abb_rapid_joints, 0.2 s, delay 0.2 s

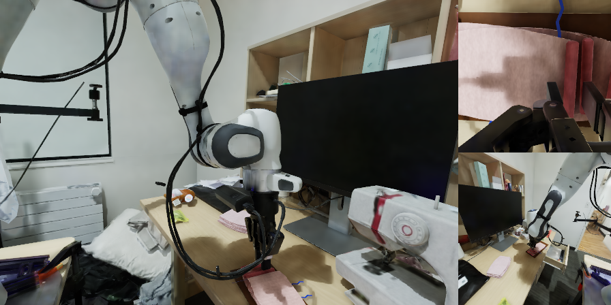R joints 0 27 -10 -128 -6 156 6, 527 -120 51, -2 -12 -99, 16 98 -13, 23. Camera 206 -477 374, 52 84 -15, 85 -52 3
MoveAbsJ [-0.1,26.7,-10.5,-128.4,-5.6,155.6,5.9], vmax, fine, tool0;
g_MoveTo 22.8;

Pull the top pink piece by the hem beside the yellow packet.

MoveAbsJ [-0.2,27.6,-10.5,-128.0,-5.6,156.0,5.9], vmax, fine, tool0;
g_MoveTo 22.0;
